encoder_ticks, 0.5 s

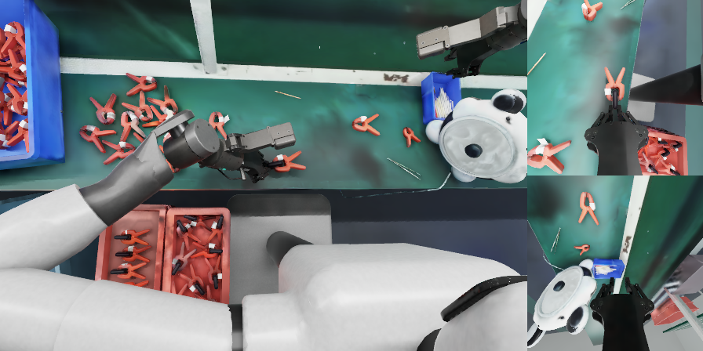R joints 129 40 -134 -94 24 33 68, 468 -292 196, 16 -19 -97, 98 13 14, 26. L joints -59 77 84 -127 -50 37 -35, 255 118 58, -1 -58 -82, -96 -21 16, 10. Camera 150 195 718, 13 -10 -99, -2 -99 10
3512,2507,520,982,2323,2419,2827,26,1380,2925,3008,603,1481,2470,1655,10

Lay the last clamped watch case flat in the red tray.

3512,2507,520,982,2323,2419,2827,26,1387,3081,3029,638,1576,2281,1475,0
